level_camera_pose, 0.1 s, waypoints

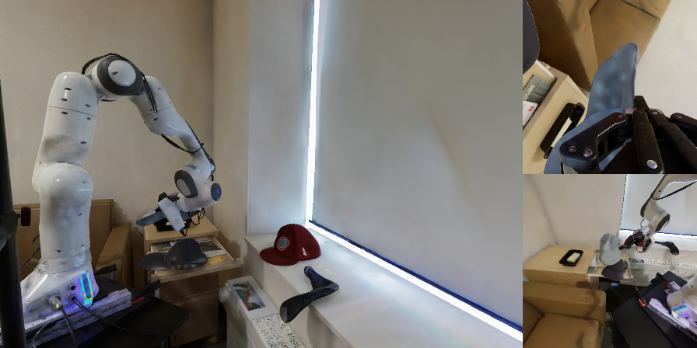R -444 300 1097, -82 34 47, -45 -88 -14, 1. Camera 521, 0 12 99, 100 -2 0
R389575524418534547455412486001

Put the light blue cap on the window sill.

R388573522418534546456411487000
